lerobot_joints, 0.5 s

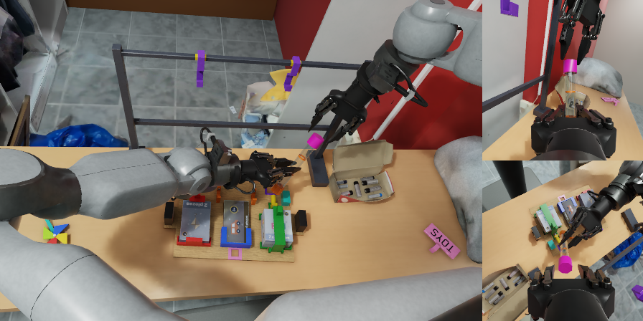R joints 70 48 -100 98 33 13 -67, 465 -117 253, 2 26 -96, 57 79 23, 51. L joints 153 45 -88 -102 -84 -13 19, 440 -75 163, 18 -95 -27, -95 -23 20, 21. Camera 15 232 873, 53 -20 -83, -16 -98 14
{"right_j1.pos": 69.6, "right_j2.pos": 47.6, "right_j3.pos": -100.3, "right_j4.pos": 98.2, "right_j5.pos": 33.2, "right_j6.pos": 12.9, "right_j7.pos": -67.0, "right_grip.pos": 57, "left_j1.pos": 152.9, "left_j2.pos": 44.8, "left_j3.pos": -87.6, "left_j4.pos": -101.6, "left_j5.pos": -83.8, "left_j6.pos": -12.6, "left_j7.pos": 18.7, "left_grip.pos": 23}

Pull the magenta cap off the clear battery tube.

{"right_j1.pos": 69.7, "right_j2.pos": 48.6, "right_j3.pos": -102.1, "right_j4.pos": 98.5, "right_j5.pos": 33.3, "right_j6.pos": 12.9, "right_j7.pos": -65.3, "right_grip.pos": 56, "left_j1.pos": 152.9, "left_j2.pos": 44.8, "left_j3.pos": -87.6, "left_j4.pos": -101.6, "left_j5.pos": -83.8, "left_j6.pos": -12.6, "left_j7.pos": 18.7, "left_grip.pos": 9}
